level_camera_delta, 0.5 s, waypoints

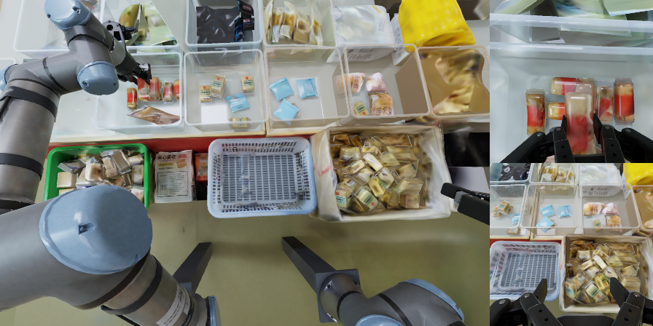R 397 304 16, -4 88 47, 100 0 7, 87. L -374 637 427, -2 99 14, 99 0 12, 39. Camera 728, 3 98 17, 100 -3 0

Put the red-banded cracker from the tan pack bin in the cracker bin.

L459560511500507500508
